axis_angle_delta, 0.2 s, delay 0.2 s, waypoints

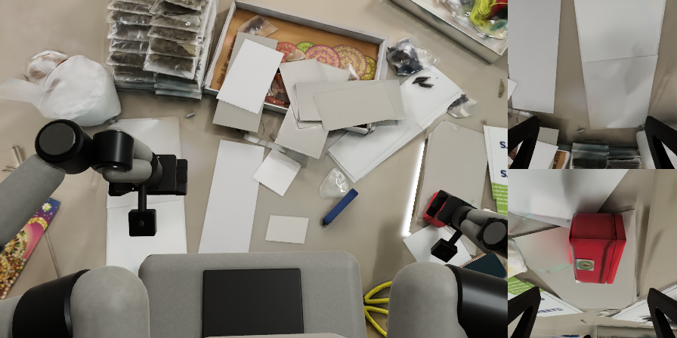R 297 -506 91, 37 -23 -90, 51 86 -1, 88. L 311 194 276, 1 1 -100, -2 100 1, 89. Camera 106 49 999, 31 -6 -95, -2 -100 6

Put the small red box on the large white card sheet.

right position: -0.2 0.3 -3.3; rotation: -0.86 0.46 0.21 0.2; gripper: 7.1
left gripper: 8.9
